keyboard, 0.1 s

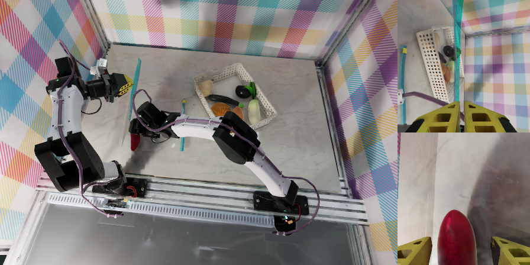R -234 824 443, -67 70 27, 74 66 14, 53. L -223 597 504, 84 28 47, 31 -95 0, 3. Camera 860, 2 88 47, 100 -2 0

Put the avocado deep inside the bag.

R> d12 r8 s4 l1 x1 L> x3
